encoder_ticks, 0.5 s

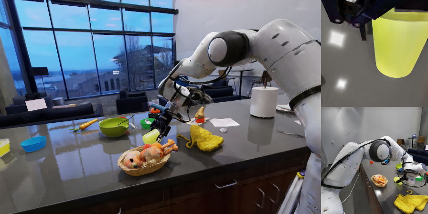R joints -8 41 -5 -94 56 118 52, 686 12 28, 12 69 -72, -99 15 -1, 88. Camera 37 500 424, 73 -63 -26, -66 -75 -6
1961,2509,1987,983,2680,3388,2644,88

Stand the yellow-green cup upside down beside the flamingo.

1955,2524,1992,1007,2675,3362,2652,88
